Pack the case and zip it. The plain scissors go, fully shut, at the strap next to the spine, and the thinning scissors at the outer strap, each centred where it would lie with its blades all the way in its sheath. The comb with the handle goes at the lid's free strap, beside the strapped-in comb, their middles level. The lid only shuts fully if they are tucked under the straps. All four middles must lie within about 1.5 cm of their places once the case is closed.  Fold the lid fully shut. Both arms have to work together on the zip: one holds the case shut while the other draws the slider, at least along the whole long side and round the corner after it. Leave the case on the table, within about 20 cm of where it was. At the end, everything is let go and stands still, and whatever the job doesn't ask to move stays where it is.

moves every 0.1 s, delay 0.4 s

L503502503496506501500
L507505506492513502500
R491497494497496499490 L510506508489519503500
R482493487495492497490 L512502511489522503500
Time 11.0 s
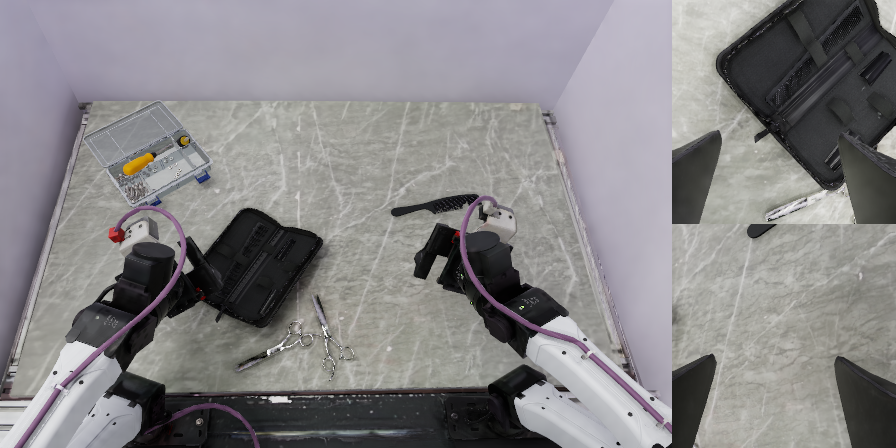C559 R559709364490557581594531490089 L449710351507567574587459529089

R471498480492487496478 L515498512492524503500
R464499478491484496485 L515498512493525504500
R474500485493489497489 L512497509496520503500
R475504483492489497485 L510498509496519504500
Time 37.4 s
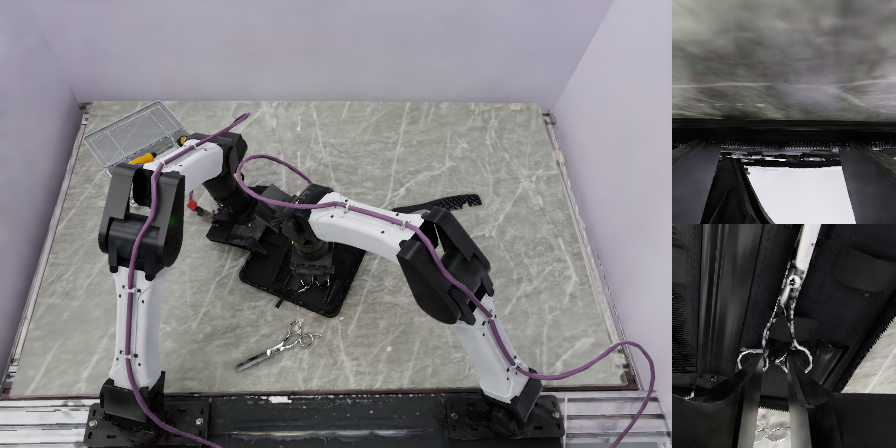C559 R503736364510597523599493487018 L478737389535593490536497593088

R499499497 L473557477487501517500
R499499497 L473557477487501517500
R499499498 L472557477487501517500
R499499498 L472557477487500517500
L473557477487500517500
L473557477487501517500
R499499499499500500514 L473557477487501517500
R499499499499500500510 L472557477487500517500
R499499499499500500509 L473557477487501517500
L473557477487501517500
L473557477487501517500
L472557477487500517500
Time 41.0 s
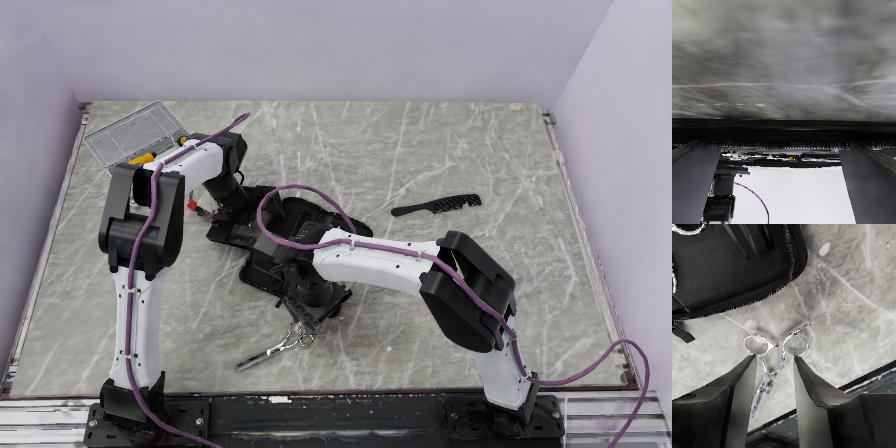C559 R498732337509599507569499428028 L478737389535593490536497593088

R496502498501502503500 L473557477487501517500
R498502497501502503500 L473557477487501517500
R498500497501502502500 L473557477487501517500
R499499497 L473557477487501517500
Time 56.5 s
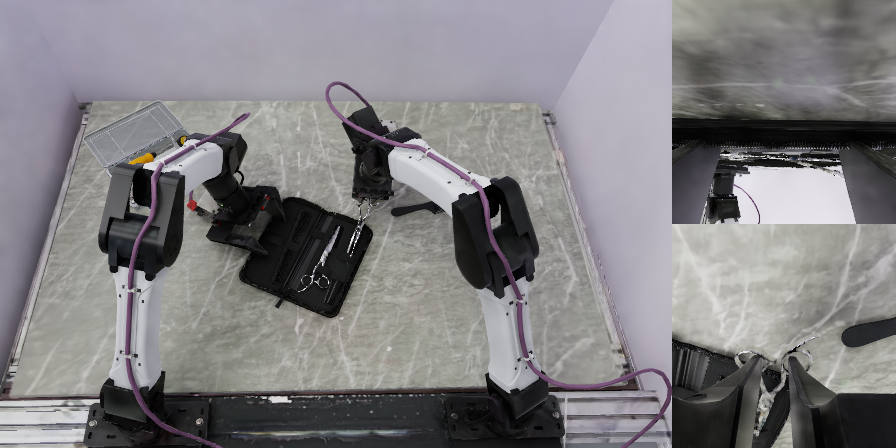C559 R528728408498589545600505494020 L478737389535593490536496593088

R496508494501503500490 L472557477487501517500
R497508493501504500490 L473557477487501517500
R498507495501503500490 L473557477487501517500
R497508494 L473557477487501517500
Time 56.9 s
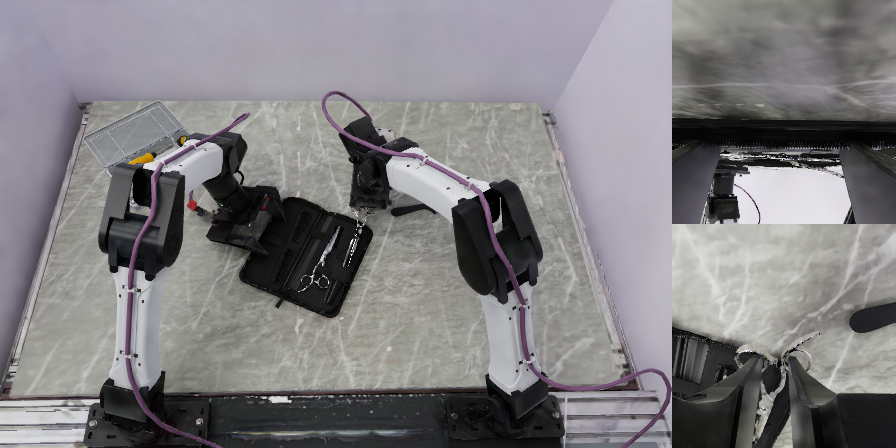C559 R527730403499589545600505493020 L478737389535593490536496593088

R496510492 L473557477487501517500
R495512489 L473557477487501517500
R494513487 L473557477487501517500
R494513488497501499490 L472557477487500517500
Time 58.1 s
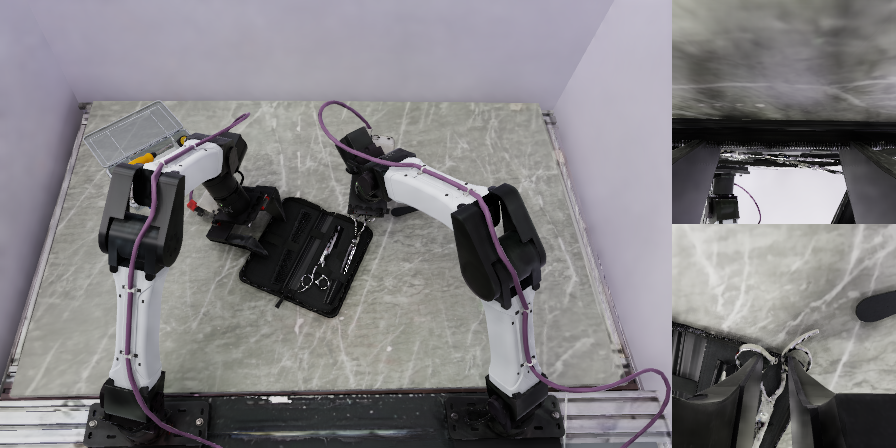C559 R526731401500588547599505491019 L478737389535593490536496593088

R499506498 L472557477487500517500
R501505499 L472557477487500517500
R502505501 L473557477487501517500
R502504501 L473557477487501517500
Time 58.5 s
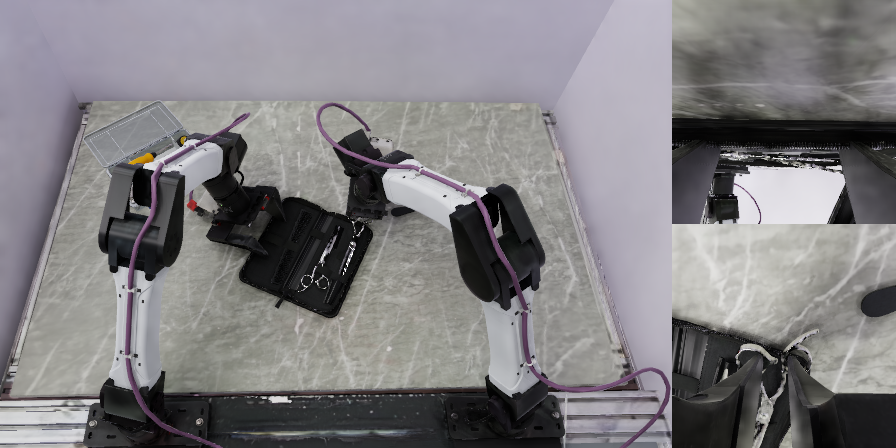C559 R525732400500588547599506490019 L478737389535593490536496593088

R501504500 L473557477487501517500
R501504500 L473557477487501517500
R501504500 L473557477487501517500
R501504501 L473557477487500517500
R502502501 L473557477487500517500
R502501502 L472557477487500517500
R502499502 L472557477487500517500
R502499502 L473557477487501517500
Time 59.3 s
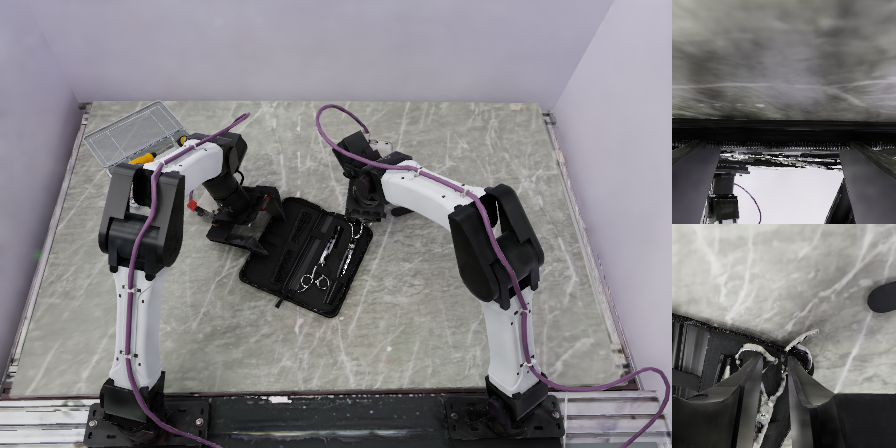C559 R525733399499589545599506490019 L478737389535593490536496593088

R502499502 L473557477487501517500
R501499502 L473557477487501517500
R501499502 L473557477487500517500
L473557477487501517500
R499499496 L473557477487501517500
R496499491501501498490 L472557477487500517500
R495500486 L472557477487500517500
R494500482 L472557477487500517500
R494499480 L473557477487501517500
R492496479500502500490 L473557477487501517500
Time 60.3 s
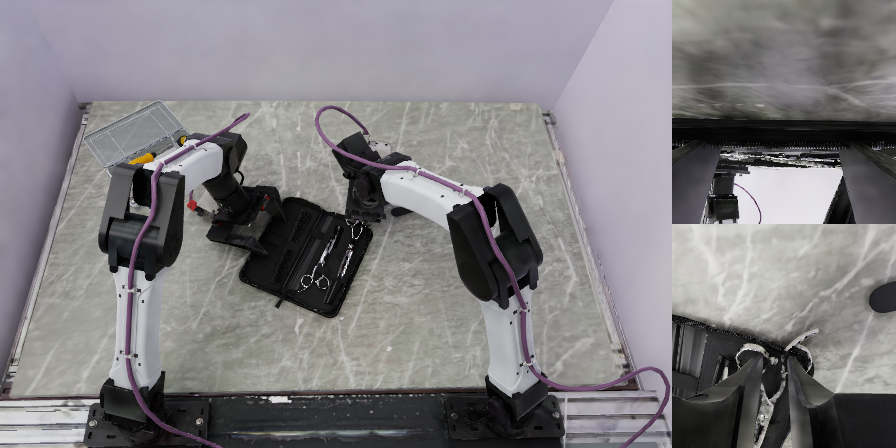C559 R525733399499589545599506490019 L478737389535593490536496593088

R489494476499501500490 L473557477487501517500
R488495474497501500490 L473557477487501517500
R487495473495500500490 L473557477487501517500
R488494477495500502490 L473557477487501517500
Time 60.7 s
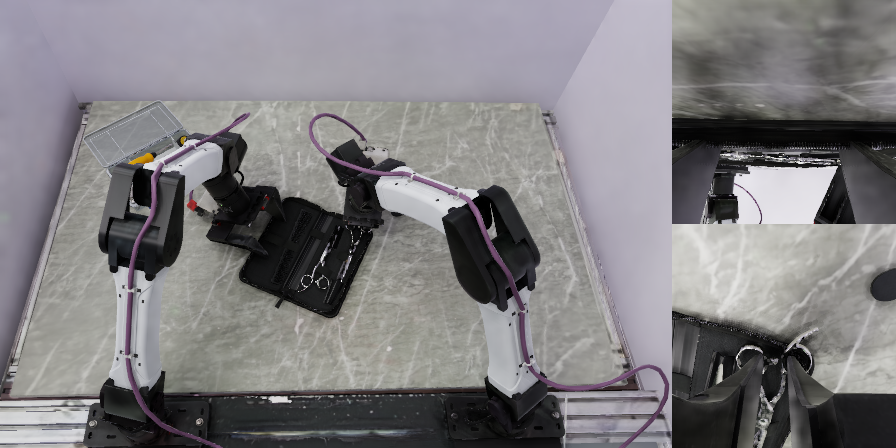C559 R525735396504588547599501488018 L478737389535593490536496593088

R487494478494499503490 L473557477487501517500
R487493479494500503490 L473557477487501517500
R486493479494500503490 L472557477487500517500
R486493480494501503490 L472557477487500517500
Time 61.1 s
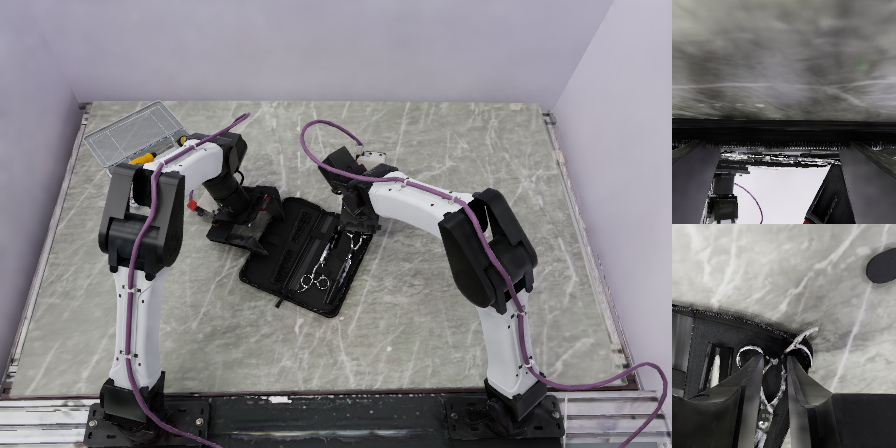C559 R525735394509588547599497487018 L478737389535593490536496593088

R489493485495500503490 L472557477487500517500
R491492490497500503490 L473557477487501517500
R493492495498500503490 L473557477487501517500
R493492496499500503490 L473557477487501517500
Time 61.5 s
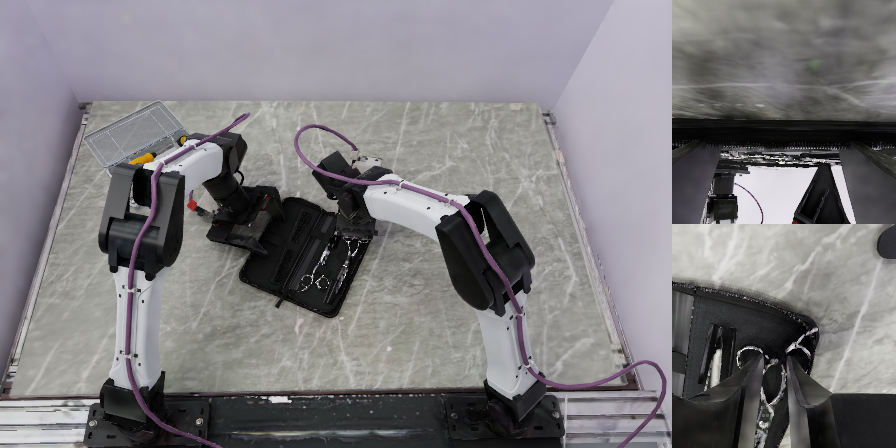C559 R523735389510589544599495487017 L478737389535593490536496593088

R493492497499500503490 L473557477487501517500
R492492497499500503490 L473557477487501517500
R493492498 L473557477487501517500
R494493498 L473557477487501517500
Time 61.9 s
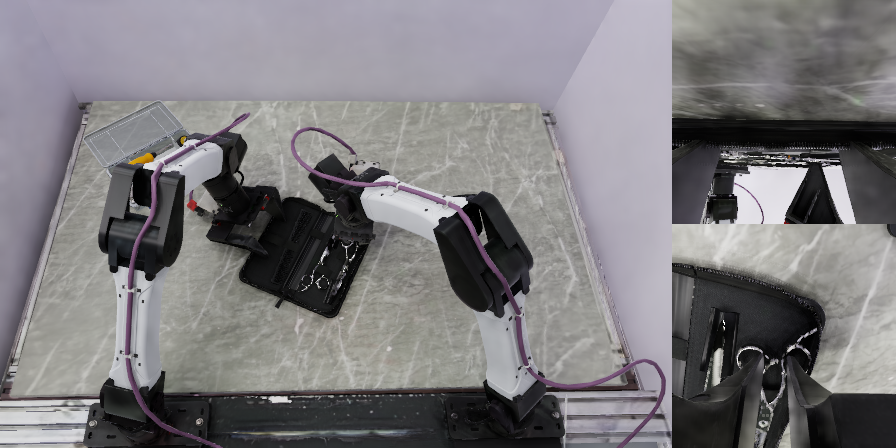C559 R522735387510590542599495487017 L478737389535593490536496593088

R496495499 L472557477487501517500
R497496501 L472557477487500517500
R497496502 L472557477487500517500
R498496502 L473557477487501517500
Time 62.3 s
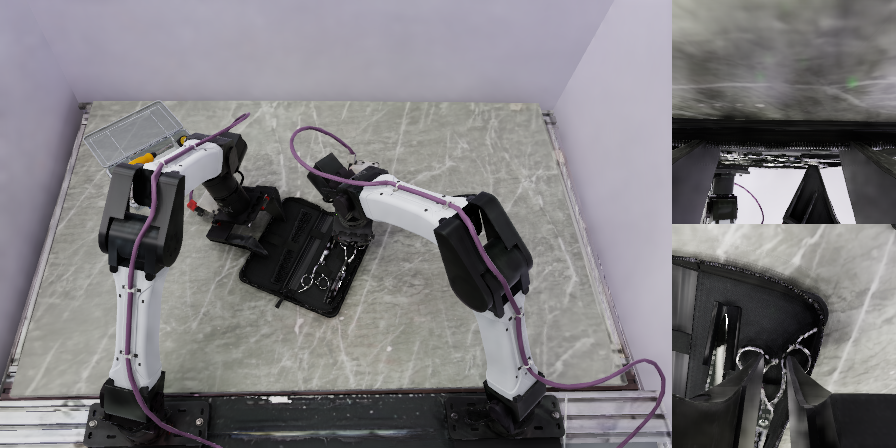C559 R522734386510591541599495487017 L478737389535593490536496593088

R498496503 L473557477487501517500
R498496502 L473557477487501517500
R498496502 L473557477487501517500
R498496502 L473557477487501517500
R498496502 L473557477487501517500
R498496502 L473557477487501517500
R498496502 L473557477487501517500
R498497502 L472557477487500517500
R498497502 L472557477487500517500
R498498502 L472557477487500517500
R499500502 L473557477487501517500
R499500502 L473557477487501517500
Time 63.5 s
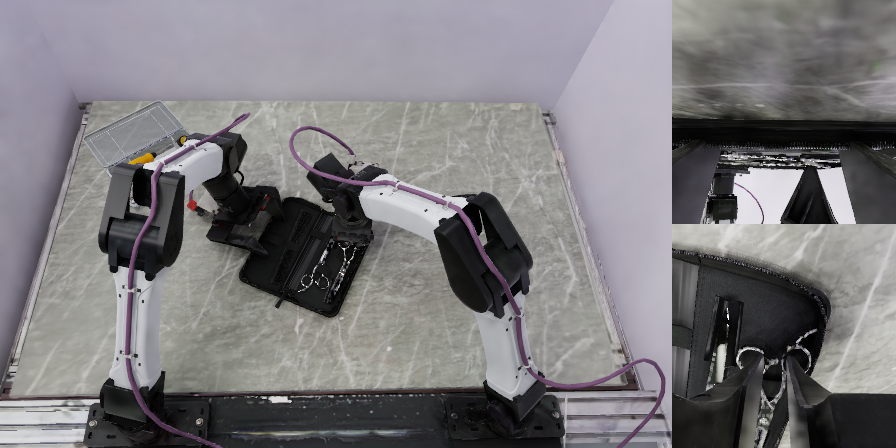C559 R521734386509591540599496487017 L478737389535593490536496593088

R499500502 L473557477487501517500
R499500502501500500514 L473557477487501517500
R499500502501500500511 L473557477487501517500
R499500502501500500510 L473557477487501517500
R503502500 L473557477487501517500
R506504498 L473557477487501517500
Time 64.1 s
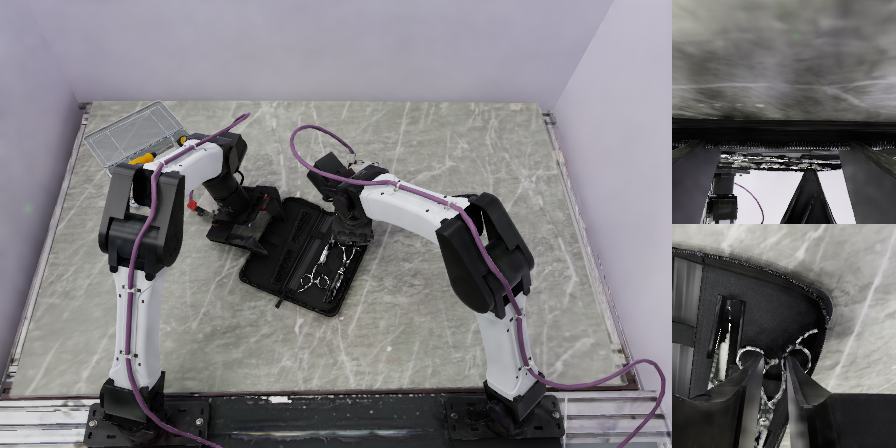C559 R521733386508591540599497487017 L478737389535593490536496593088

R507505497498500497500 L473557477487501517500
R505492499501500499500 L472557477487500517500
R503480501503500502500 L472557477487500517500
R502469502505500504500 L477542482492502516500
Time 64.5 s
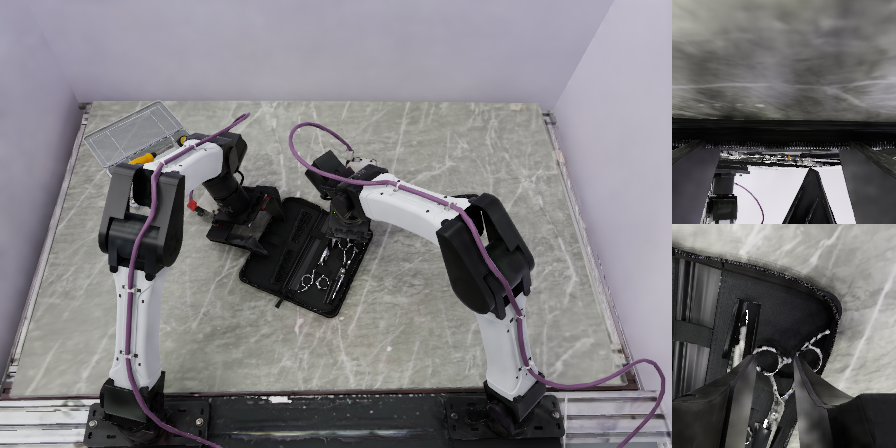C559 R519732387506590542599500487028 L478737389535593490536496593088

R502462503507500505500 L483526487497503515500
R508468503505495502500 L486513492501504514500
R515478504502490499500 L489500497505504513500
R517492502499488497500 L491497499505504512500
R523503505498484495500 L495484503508504508500
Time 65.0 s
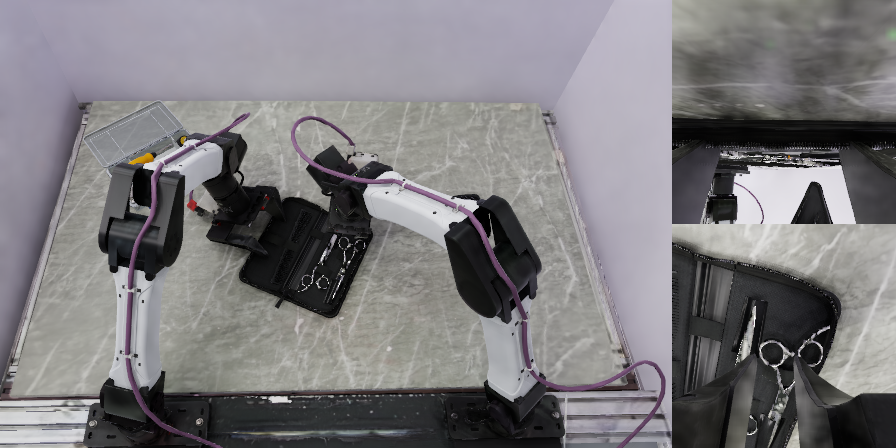C559 R518726388502589546599504487028 L478737389535593490536496593088

R526509506498480495500 L502471507510504504500
R523512504499480495500 L505468507510504501500
R524512506500477496500 L505471506508510502500
R524510509501473497500 L502479506506516504500
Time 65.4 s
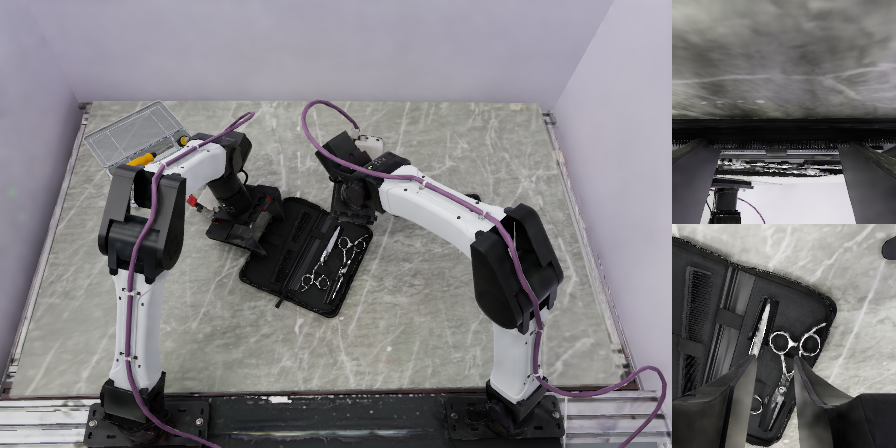C559 R518717390496586551599509494028 L477737389528596494538495592088

R526510511501470497500 L499488505505522507500
R529510513502468497500 L497496500503527509500
R527511512502467497500 L495507495501530510500
R526512510502465498500 L494513492499531511500
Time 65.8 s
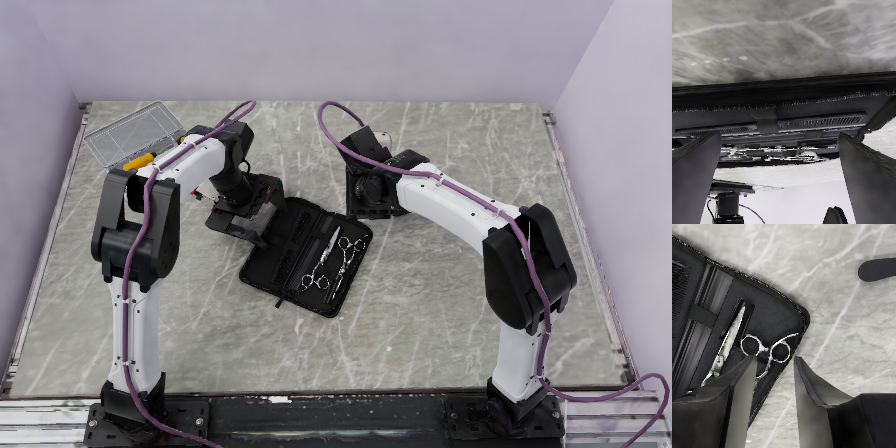C559 R525718392490586549599506510028 L478729392526596502541487590088

R525511510502465498514 L493514493500532511479
R526511509503465499514 L493511495501532511479
R525512509503465499523 L494509497503532510464
R525513508502464499513 L494509498504532510478
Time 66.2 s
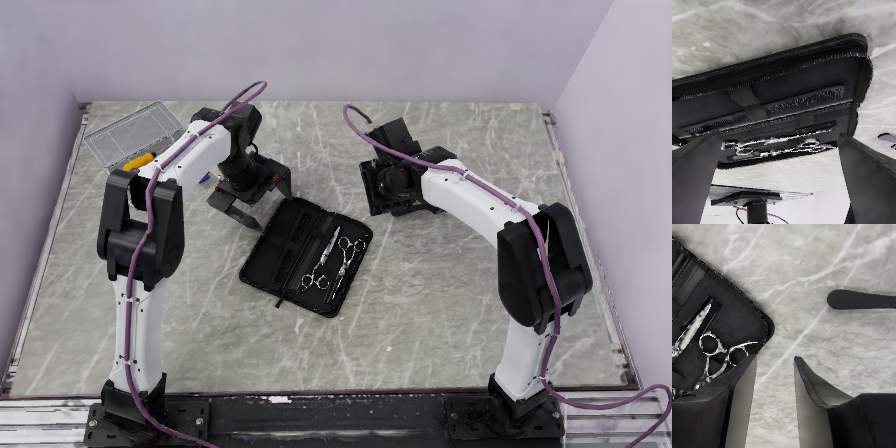C559 R534718397478586546593504537028 L479724395522597506562482576088

R524515507501464499510 L493510499504532509469
R524516506500464499500 L493510500504532509483
R523518507499464500500 L494510502505532508488
R523521506498464500500 L494510503505532508500
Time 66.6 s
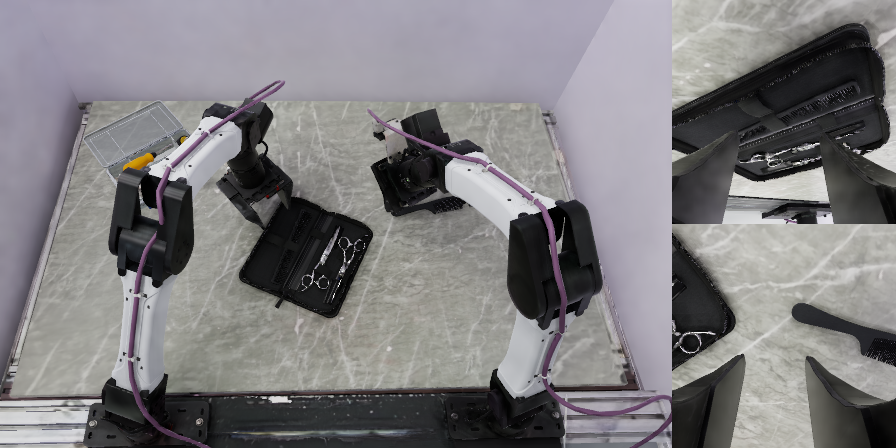C559 R543718403467585542580501561053 L479724395516599507580483557048

R523522504497464500500 L495509505506533507500
R523522502497464501500 L496509507508533506500
R522521500497464502500 L497508509509533505500
R523521498496464503500 L498508509509532504500
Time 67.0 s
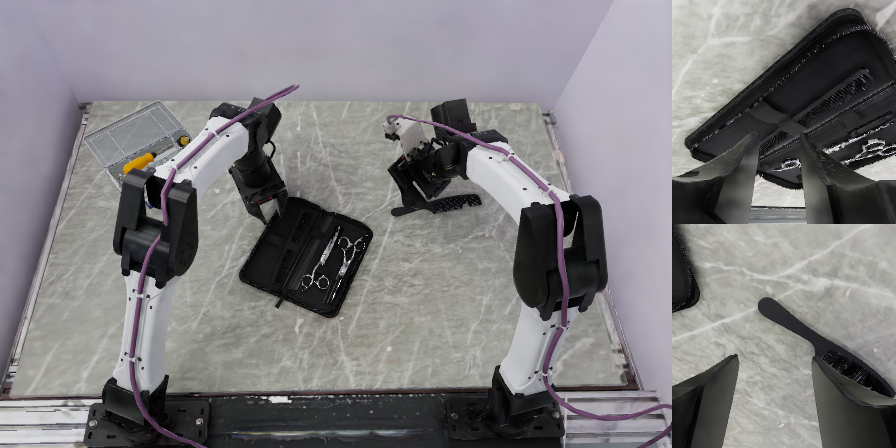C559 R551718408457584534559497580054 L478725394512599508593486533031

R523521497495464503500 L498506507510532503500
R522522495494465503500 L498502508511532502500
R521522493493465504500 L498499509512533501500
R521522490492465505500 L501494512513533500500
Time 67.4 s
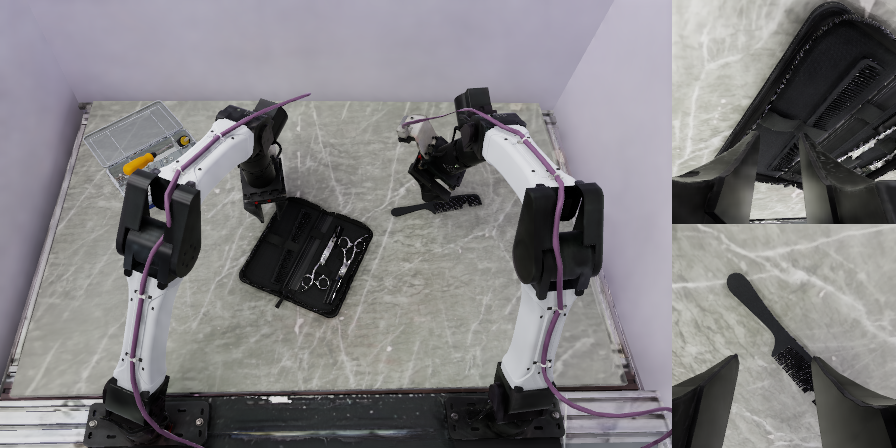C559 R559719413451584523534494594054 L478726395512599512599487507031

R519524487492466506500 L503500513512529499500
R515526484491468506500 L504507511510523499500
R508525479490475506500 L504509509508517499500
R502525479490483506500 L504506507506512499500
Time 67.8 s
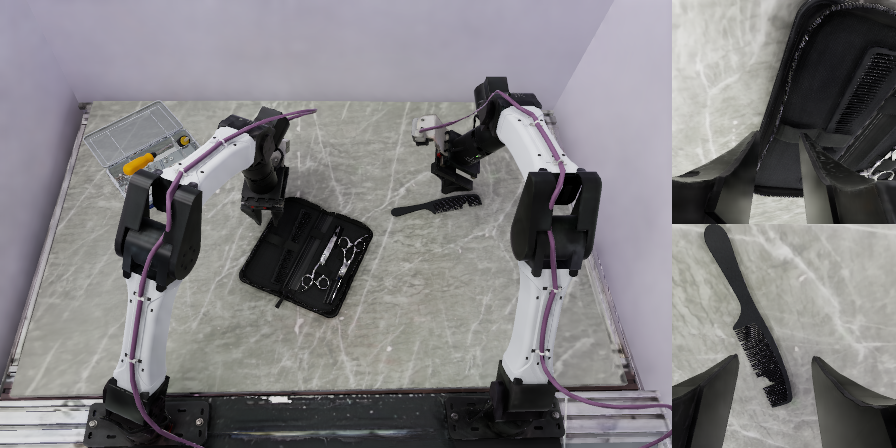C559 R565720418449585512508491599054 L476729394513598514598489484031

R499525478490490506500 L505499507505509499500
R499525482490494506500 L506496507504507498500
R500527485491497506500 L505496505503506499500
R501530485490498505500 L505496504503505499500
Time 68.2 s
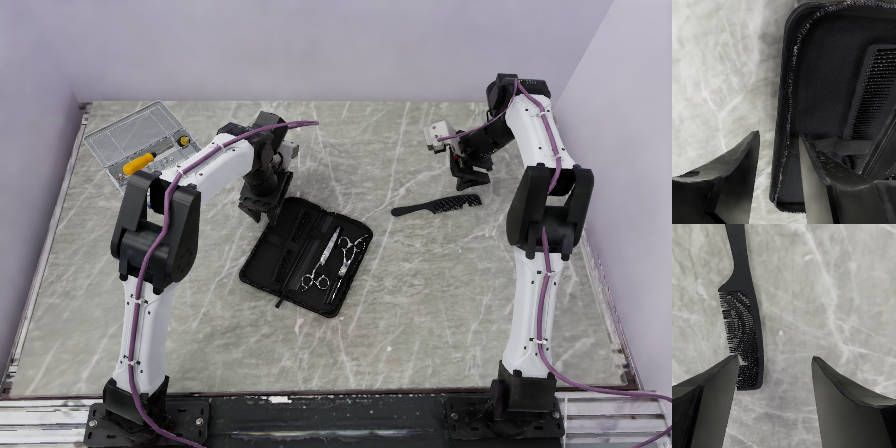C559 R571723420448585498482491598054 L475732396515597518594491466031

R501530486490499505500 L505496504503505499500
R501532486490500505500 L505496503502504499500
R501531486490500505500 L503496502502503499500
R501529486490500505500 L502496502
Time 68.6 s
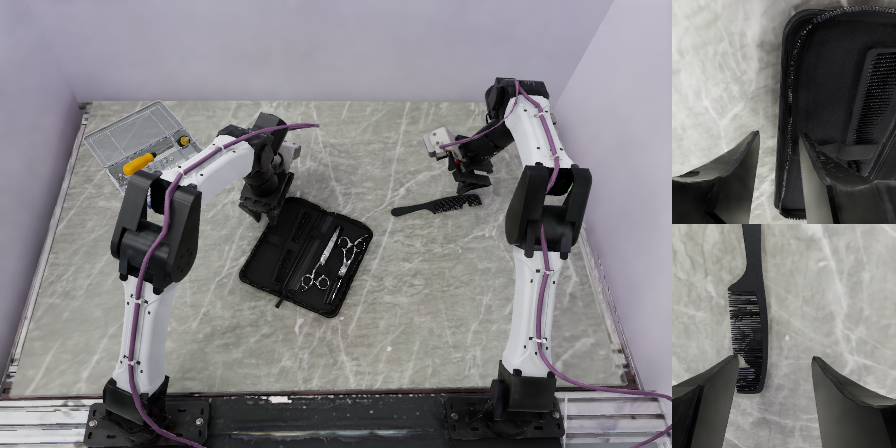C559 R570724419448585495476491597054 L475733397516597519593492463031

R500527486491500505500 L501496502
R500525486491500505500 L500497501
R500525486491500505500
R500523486491500505500
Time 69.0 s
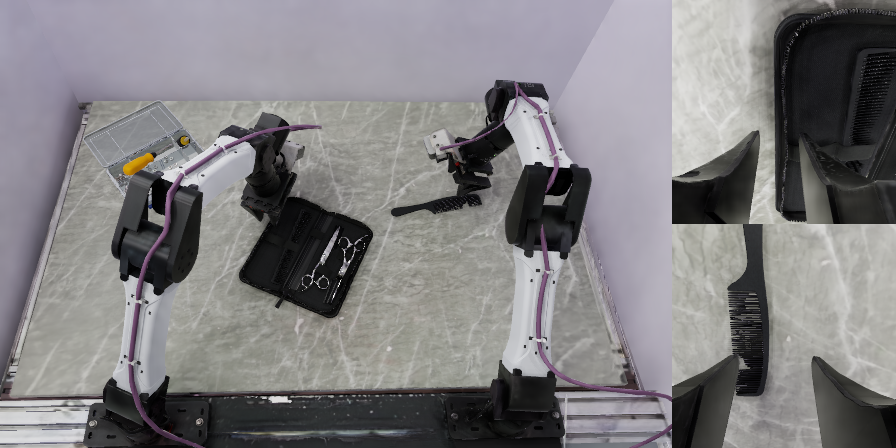C559 R571726419448585494475492597054 L476732397517597519591492460031

R499521487491500505500
R498515489493500504500
R497505492496499503500
R496497495
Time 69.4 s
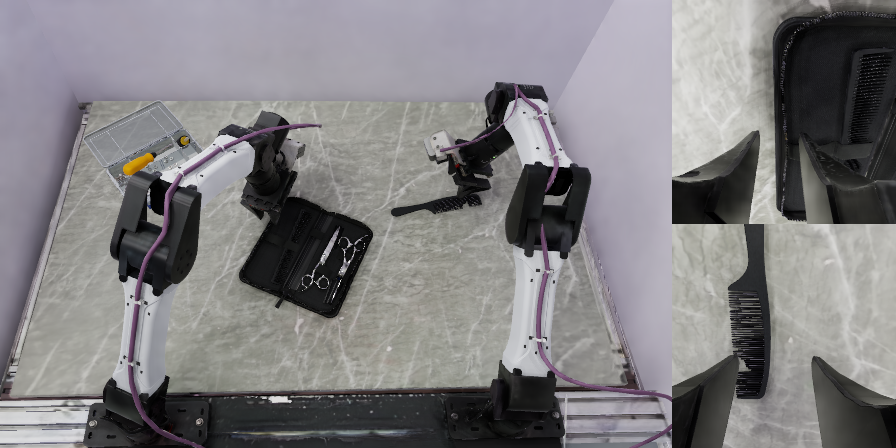C559 R571729418447584492476493597054 L477731398518596521591492459031

R498494498
R499495499
R500496500
R500496502
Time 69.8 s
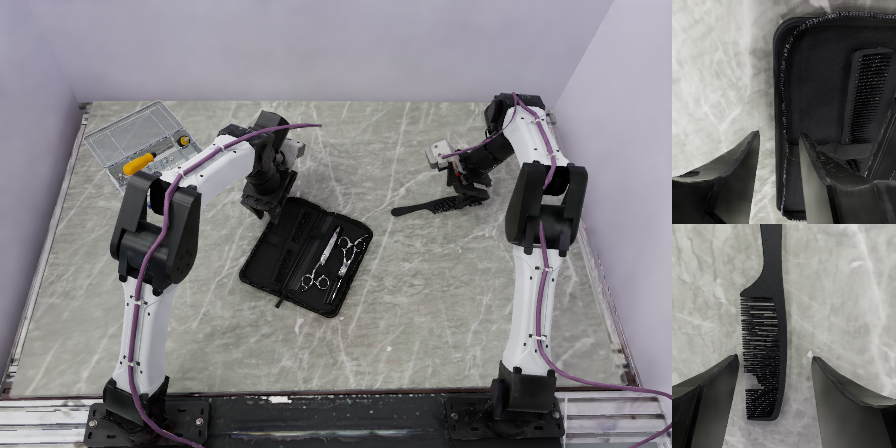C559 R571734415444582487475499597054 L477731398518596521591492459031

R500496502
R500496502
R500496502
R500496502
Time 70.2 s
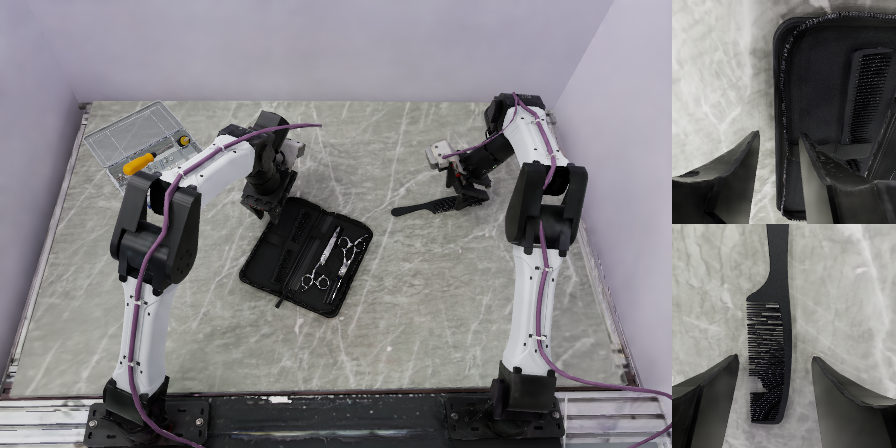C559 R571734414444581486475499597054 L477731397518596521591492459031

R500497502
R500497502
R500497502
R500497502
R500497502
R500497502
R500497502
R500497502
R503502500500501499500 L501503500499502500500
R505506499499501499500 L503505501498503500500
R504509498 L503509500497503501500
R504512497497501499500 L502513499496503501500
R504514496497501499500 L501517498495503502500
R503516495496501500500 L501521497494503502500
R503516494496501500500 L501521497494502502500
R503518494495501500500 L500520496494502502500
R503520493494501500500 L500518497495502502500
R503520493494501500500 L500517497495502502500
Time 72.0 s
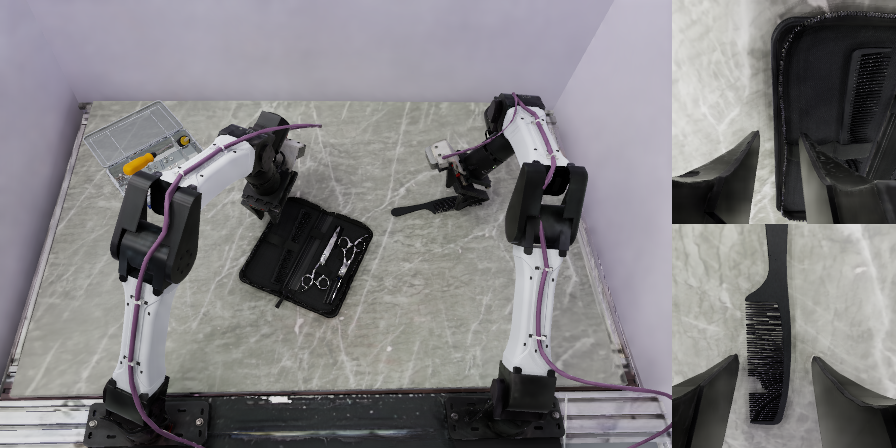C559 R571734414444581486475499597054 L477732397518596520591492458031

R503521493494501500500 L500519497495502502500
R503521493494501500500 L500520496494502503500
R503521493494501500500 L500518497495502502500
R503521493494501500500 L500516497495502502500
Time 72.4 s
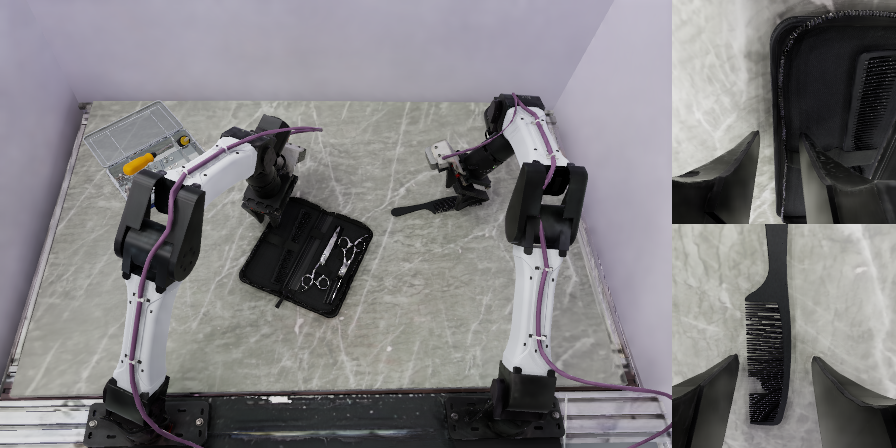C559 R571734414444581486475499597054 L477734397517597518591491458031

R503521493494501500500 L501514497496502502500
R503520493494501500500 L501515497496502502500
R503517494495501500500 L500515497496502502500
R503510496497500499500 L500515497496502502500
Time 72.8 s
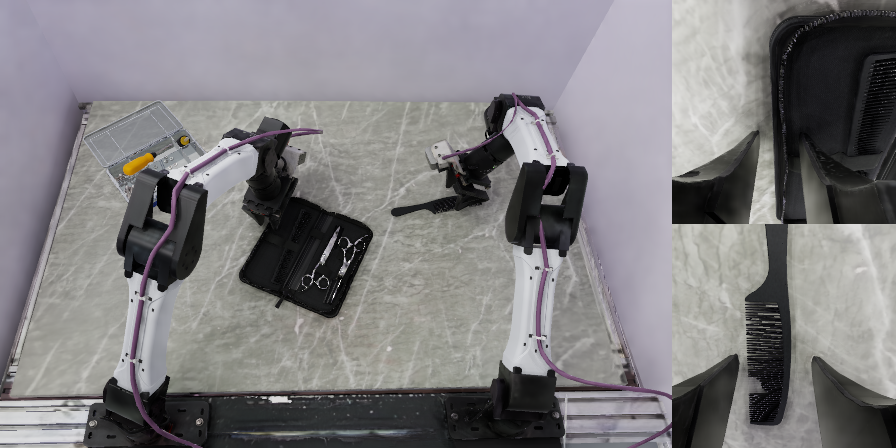C559 R571734414444581486475499597054 L476736396517597516591491459031

R503508496 L500514497496502502500
R503508496498500499460 L500514497497502502470
R502507496498500499460 L500514497497501501470
R502507495497500499460 L498514498498501502481
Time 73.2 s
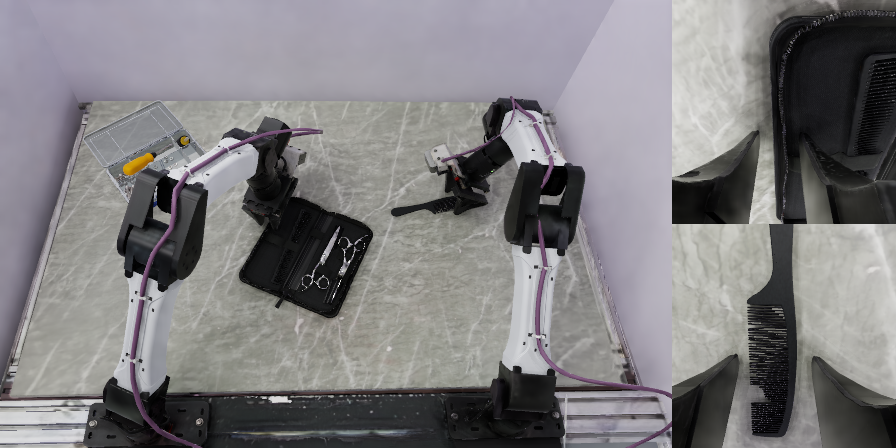C559 R571737414443581484476502597054 L477736396517597516590491458031

R503506494496500498467 L498515496497500502493
R503506494496500498467 L498514497497500502493
R503506494496500498467 L498515497497500502494
R503506494496500498490 L498515497497500502494
